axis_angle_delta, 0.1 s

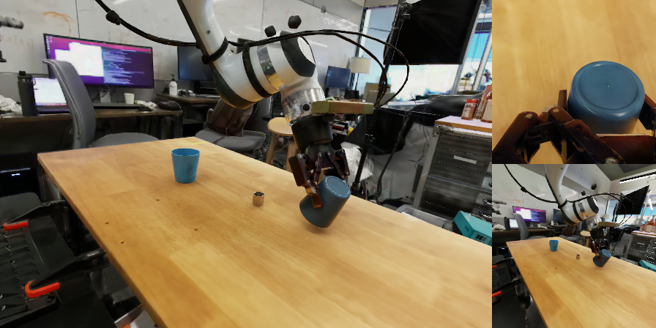R 601 -273 74, -8 -52 -85, -99 14 0, 67. Camera 128 -515 298, 66 68 -31, 73 -67 8

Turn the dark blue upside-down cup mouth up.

position: -1.1 2.2 0.4; rotation: 0.99 -0.15 0.03 19.5; gripper: 2.7
